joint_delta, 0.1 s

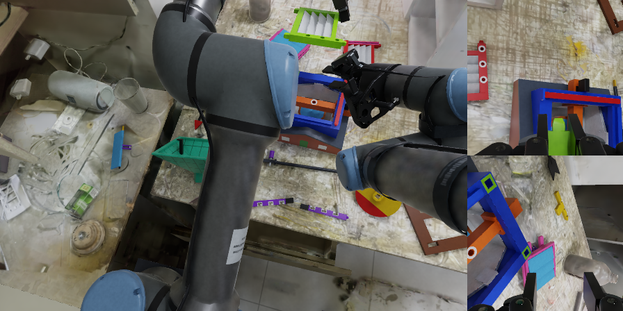R joints -66 -112 -128 20 113 -111, 564 -36 282, 48 65 -59, 33 49 80, 36. L joints -95 -151 -23 -115 65 86, 752 -45 290, -35 -39 -85, -93 2 37, 17. Camera 91 7 885, 36 21 -91, 23 -96 -13

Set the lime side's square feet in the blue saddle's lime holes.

R506500502500496504499 L508505506456477571483
